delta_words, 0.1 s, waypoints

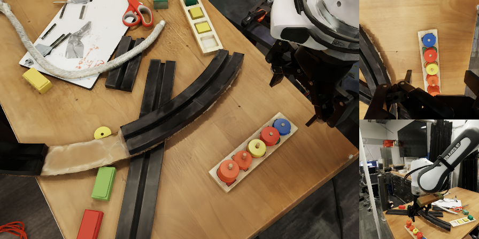R 196 443 257, 0 100 0, 54 0 -84, 83. Camera 596, 1 89 45, 100 -1 0

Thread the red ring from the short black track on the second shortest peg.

R right 1 down 1 near 2 tipaway 0
